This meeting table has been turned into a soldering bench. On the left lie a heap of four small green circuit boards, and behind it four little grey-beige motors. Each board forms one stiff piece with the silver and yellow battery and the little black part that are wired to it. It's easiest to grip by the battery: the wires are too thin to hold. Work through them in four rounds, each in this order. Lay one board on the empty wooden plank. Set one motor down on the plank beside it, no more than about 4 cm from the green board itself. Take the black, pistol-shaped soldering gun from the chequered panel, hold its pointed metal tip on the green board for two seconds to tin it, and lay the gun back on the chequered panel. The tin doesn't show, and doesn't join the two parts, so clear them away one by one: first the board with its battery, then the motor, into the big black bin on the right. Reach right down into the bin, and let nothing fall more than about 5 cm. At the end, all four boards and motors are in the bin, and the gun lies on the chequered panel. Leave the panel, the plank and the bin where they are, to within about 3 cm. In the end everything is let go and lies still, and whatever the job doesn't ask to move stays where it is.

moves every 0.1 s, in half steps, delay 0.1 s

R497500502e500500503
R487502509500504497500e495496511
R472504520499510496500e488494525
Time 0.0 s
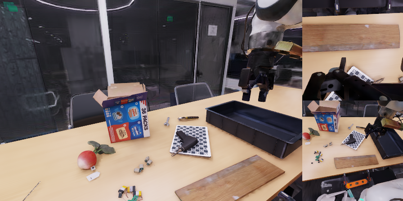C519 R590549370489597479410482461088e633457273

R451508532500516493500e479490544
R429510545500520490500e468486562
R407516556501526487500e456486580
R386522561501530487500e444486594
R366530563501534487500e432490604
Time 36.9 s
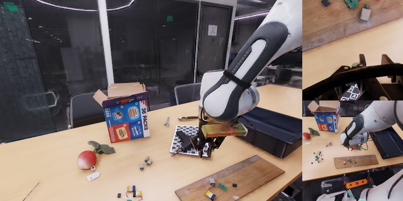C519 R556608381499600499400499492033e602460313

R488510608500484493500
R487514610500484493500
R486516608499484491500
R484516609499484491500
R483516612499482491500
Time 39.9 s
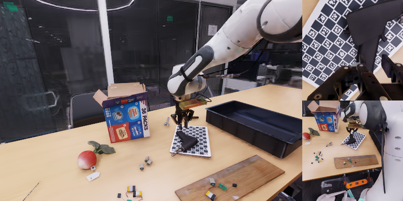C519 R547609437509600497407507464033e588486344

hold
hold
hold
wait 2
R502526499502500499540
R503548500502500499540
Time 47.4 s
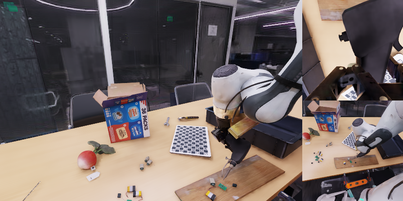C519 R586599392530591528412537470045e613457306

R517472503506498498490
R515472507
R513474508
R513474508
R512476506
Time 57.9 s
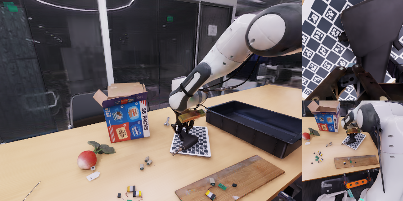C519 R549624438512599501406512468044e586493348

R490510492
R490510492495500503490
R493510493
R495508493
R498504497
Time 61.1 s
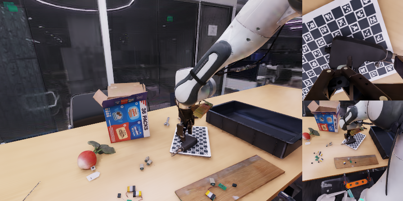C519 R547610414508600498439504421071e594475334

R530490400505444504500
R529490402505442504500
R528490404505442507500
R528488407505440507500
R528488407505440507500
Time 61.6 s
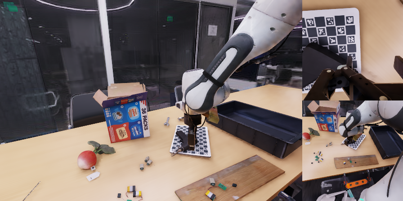C519 R550610396507600499469501405071e599467326

R526488408505442507500
R526486408505442507500
R524486409505442507500
R524486409503444508500
R523486411503444508500
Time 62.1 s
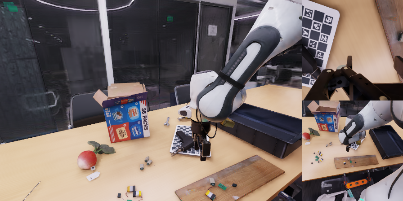C519 R553610378505600499510498401071e603461316

R523486411504444509500
R522486416506444508500
R519486440507460507500
R519484447507464507500
R515486455507468507500
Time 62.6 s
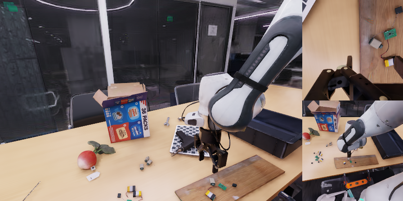C519 R555609364504600497538496408071e605458308

R513488456507470507500
R509488464507474507500
R507488468507478507500
R504488475509482506500
R505488479508484504500
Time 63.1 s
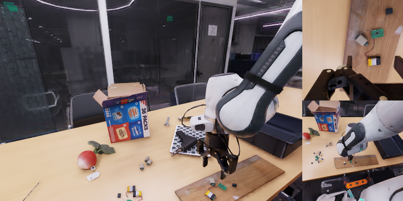C519 R557609357503600497554496416071e607456302

R503490480508486504500
R503490483506486505500
R502490482507486507500
R502490486507488507500
R501490492509492506500
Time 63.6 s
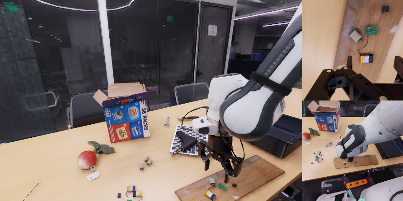C519 R558609352502600496562496421071e608456299

R502490499508496504500
R501490502508498504500
R500490503508500504500
R500492503508500504500
R501492502508500504500
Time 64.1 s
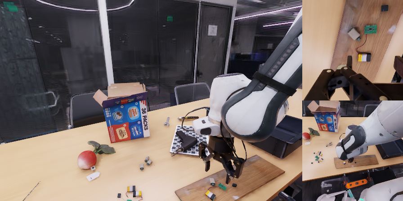C519 R558608352501600498563497422071e609456297

R501494502505500504500
R502496499
hold
hold
hold
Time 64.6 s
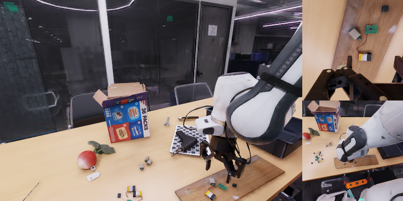C519 R558607352500600500563500422071e610455295

R500502503
R500502503
R500502503
R500502503
hold
R498502501
R496502501
R496502501
R480518489499502498481
R463532479499504498481
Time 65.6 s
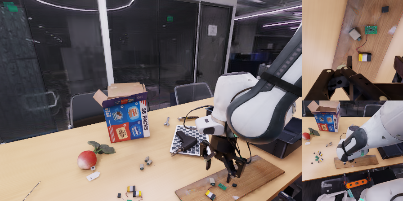C519 R558607352500600500563500422070e609455296

R459548477499504498484
R461558479499504498493
R472562488
R481560494
R484552499
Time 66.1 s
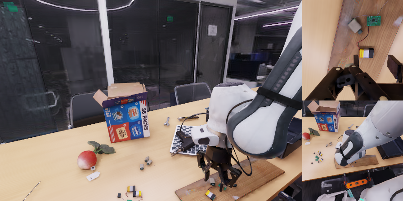C519 R554614348500600500563500422052e605457303

R490544502
R492536506
R492530506
R491526504
R491524501
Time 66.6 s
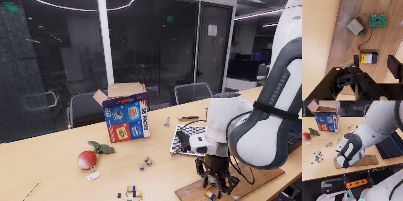C519 R554621348500600499563499422052e600460311

R491520501
R491518501
R491516501
R491510501
R493508500
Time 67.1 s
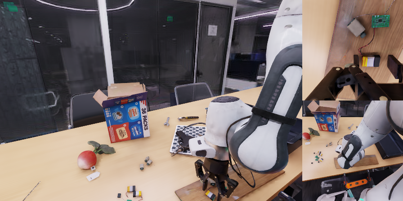C519 R554624348500600499562499422052e599462315

R493504500
R493504500
R493502500
R493502500
R494502502
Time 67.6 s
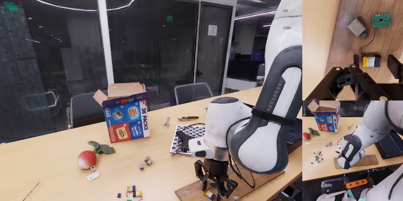C519 R553625348500600499562499422052e598462315

R496502501
hold
hold
hold
hold
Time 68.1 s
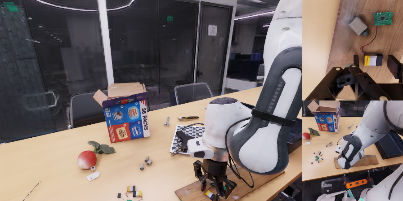C519 R553625348500600500562499421052e598463316

hold
R501500502500500500460
R501500502501500502460
R501500502500500500460
R502500499500500500460
R503500498500498500470
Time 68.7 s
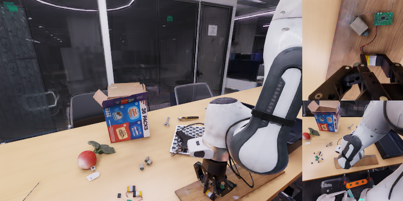C519 R552625349500600500561500421030e598463316

R503500498500498500470
R503500498500500500470
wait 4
R503472498
R503446498
R522408514
R546378527500502497490
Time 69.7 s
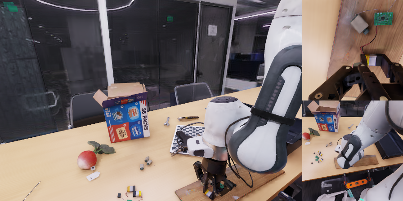C519 R552623349499600499561500421030e599462314

R568378540
R579390542503504498490
R583414542
R585432541500504497490
R584446543499504498490
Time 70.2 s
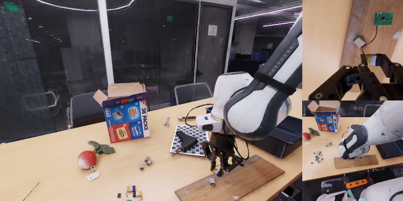C519 R561607358500600501558501419030e610455297

R583454545497506500490
R582458547
R582460547497504500490
R580462551497504500490
R580460554
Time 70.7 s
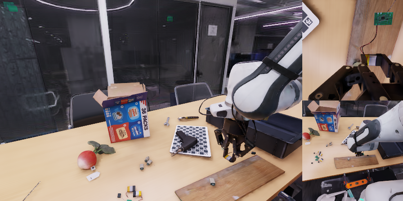C519 R577601367500600501554501416030e615454292

R576460556497504500490
R577462558
R576464559497504500490
R576464559
R577466561497504500490
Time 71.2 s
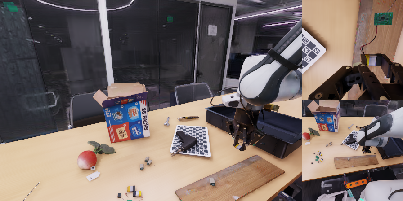C519 R593596379500600502549502413030e618454292

R577470561
R577474561494504499490
R578478562494504499490
R577480564493504500490
R578482565493504500490
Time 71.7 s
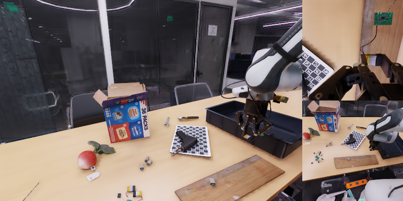C519 R607592389500600503544503410030e620454295

R578484565493502500490
R577486568494502499490
R577488568494502499490
R576490566494502499490
R578492565493504500490
